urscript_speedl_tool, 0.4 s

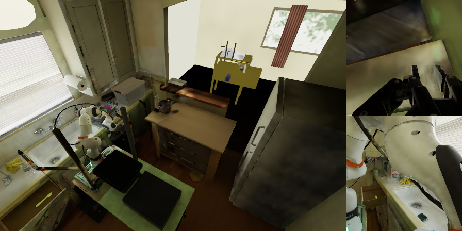R -912 1702 1628, -42 82 40, -75 -6 -66, 28. Camera 1755, 0 64 76, 100 0 0

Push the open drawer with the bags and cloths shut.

speedl(in_tool([-0.003, 0.002, 0.002, 0.00, 0.00, 0.00]), a=5)
rq_move(174)
